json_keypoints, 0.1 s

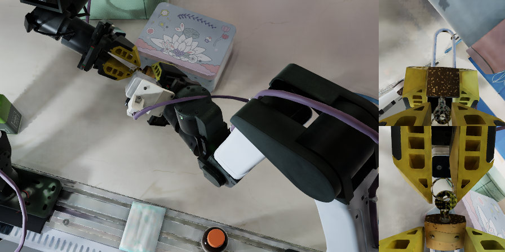R 269 108 68, 63 74 -21, 64 -36 67, 29. L 267 141 87, -11 -93 -36, 70 -33 63, 14. Camera -92 -70 701, 40 11 -91, 28 -96 0
{"right": {"points": [192.8, 18.8, 93.1, 253.1, 117.0, 51.5, 284.8, 99.3, 84.7]}, "left": {"points": [280.3, 252.6, 130.5, 279.1, 135.7, 98.1, 255.0, 147.1, 76.3]}}

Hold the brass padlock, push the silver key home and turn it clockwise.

{"right": {"points": [190.4, 22.4, 97.4, 257.9, 118.1, 69.2, 270.8, 110.8, 82.6]}, "left": {"points": [280.7, 253.7, 132.7, 279.5, 138.3, 96.4, 258.6, 149.1, 76.0]}}
